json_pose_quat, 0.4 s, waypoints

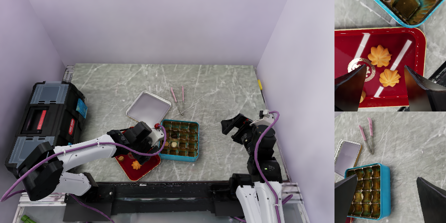R 221 -280 216, 92 6 -38, -14 -86 -49, 89. L 163 85 64, 25 -41 -88, -83 -56 3, 60. Camera -172 13 979, 52 -3 -86, -1 -100 3
{"right": {"position": [0.221, -0.280, 0.216], "rotation": [0.171, -0.807, 0.201, -0.528], "gripper": 0.089}, "left": {"position": [0.163, 0.085, 0.064], "rotation": [0.125, 0.859, -0.450, 0.211], "gripper": 0.060}}

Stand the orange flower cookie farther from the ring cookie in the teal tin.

{"right": {"rotation": [0.170, -0.807, 0.201, -0.529]}, "left": {"position": [0.171, 0.089, 0.058], "rotation": [0.111, 0.867, -0.433, 0.220]}}
